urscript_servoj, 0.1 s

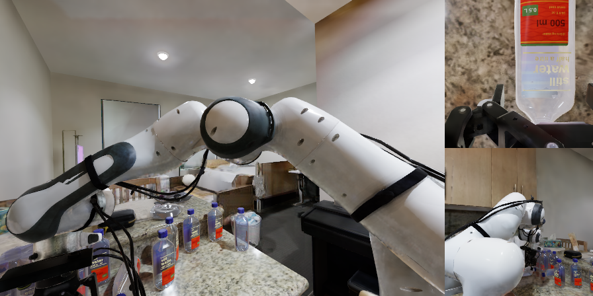R joints 22 48 14 -78 0 114 48, 555 397 48, -27 5 -96, 26 97 -2, 88. Camera 26 404 455, 71 -71 0, -71 -71 -3
servoj([0.3782, 0.8361, 0.2457, -1.3628, 0.0055, 1.9880, 0.8462])
rq_move(0)

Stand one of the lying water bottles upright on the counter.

servoj([0.3794, 0.8265, 0.2447, -1.4179, 0.0064, 2.0567, 0.8507])
